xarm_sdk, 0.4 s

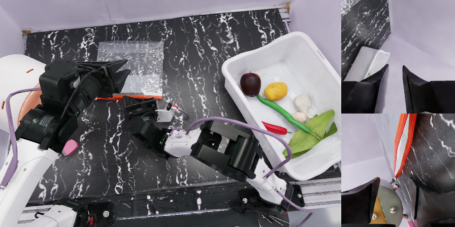R 363 137 35, 91 23 -34, -34 -4 -94, 56. L 352 114 297, 80 -39 -45, 51 5 86, 27. Camera 17 10 825, 35 -2 -94, -9 -100 -1
right.set_servo_cartesian([362.6, 136.9, 34.8, -109.8, 2.5, -76.9])
right.set_gripper_position(567)
left.set_servo_cartesian([352.5, 114.2, 297.0, 117.7, 13.6, 71.4])
left.set_gripper_position(274)

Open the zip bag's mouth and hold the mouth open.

right.set_servo_cartesian([370.6, 138.7, 42.0, -108.1, 4.9, -77.8])
left.set_servo_cartesian([356.8, 113.0, 320.4, 113.9, 14.9, 70.6])
left.set_gripper_position(260)
